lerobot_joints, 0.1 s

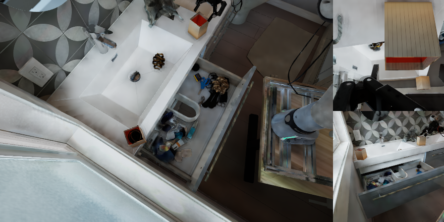R joints -55 37 5 -81 43 97 -121, 550 -390 96, 41 63 -66, -84 55 0, 88. Camera 554 326 751, 7 -29 -95, -97 -23 -1
{"j1.pos": -54.6, "j2.pos": 37.2, "j3.pos": 4.7, "j4.pos": -81.2, "j5.pos": 43.3, "j6.pos": 96.6, "j7.pos": -121.0, "grip.pos": 100}

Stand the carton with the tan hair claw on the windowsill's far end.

{"j1.pos": -54.6, "j2.pos": 37.9, "j3.pos": 4.7, "j4.pos": -82.2, "j5.pos": 43.4, "j6.pos": 98.1, "j7.pos": -122.1, "grip.pos": 100}
